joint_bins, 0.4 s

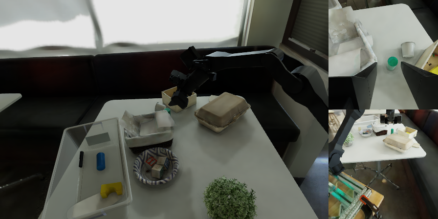R joints -9 140 124 -36 -22 -26, 617 -34 119, 63 28 -73, 42 -91 1, 42. Camera 202 478 523, 56 -61 -56, -77 -63 -7

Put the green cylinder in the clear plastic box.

124 133 125 136 124 127 125
